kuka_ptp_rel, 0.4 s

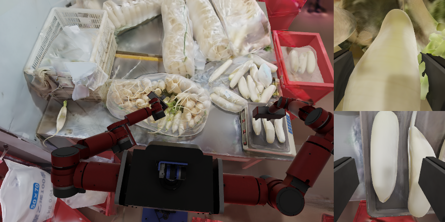R joints 22 62 88 68 -18 31 -13, 465 -542 215, 17 -11 -98, -2 -99 11, 59. L joints -130 -116 143 -32 5 54 -21, 599 100 81, 50 -9 -86, -58 -77 -25, 58. Camera -104 13 1317, 45 3 -89, 9 -100 1

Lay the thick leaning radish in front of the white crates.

R: GRIP(57.2)
L: PTP_REL {A1 4.70, A2 4.70, A3 1.54, A4 -21.01, A5 0.10, A6 14.66, A7 1.20}
L: GRIP(17.8)
